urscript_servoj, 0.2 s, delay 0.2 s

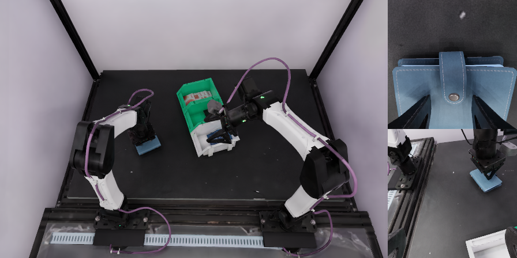R joints 27 94 80 -50 -56 -50, 262 -16 243, -16 85 -51, 98 9 -16, 87. L joints -9 104 63 -44 -2 -37, 325 253 37, 10 2 -100, 46 -89 3, 35. Camera -170 11 970, 51 3 -86, 2 -100 -2
servoj([0.4645, 1.6435, 1.3939, -0.8773, -0.9854, -0.8731]) # right
rq_move(0) # right
servoj([-0.1634, 1.8080, 1.0968, -0.7649, -0.0414, -0.6539]) # left
rq_move(152) # left

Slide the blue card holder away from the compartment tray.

servoj([-0.1588, 1.8173, 1.0846, -0.7174, -0.0457, -0.6484]) # left
rq_move(155) # left
